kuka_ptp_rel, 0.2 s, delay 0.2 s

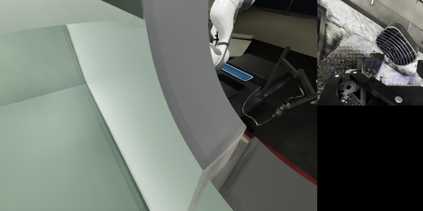R joints -3 -21 28 -156 -36 152 30, 437 131 396, 43 -26 -86, -30 86 -41, 88. Camera 886 615 957, -45 -61 -66, -80 60 0

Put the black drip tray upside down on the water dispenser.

PTP_REL {A1 -3.43, A2 0.60, A3 4.84, A4 0.33, A5 -6.15, A6 -0.22, A7 6.77}
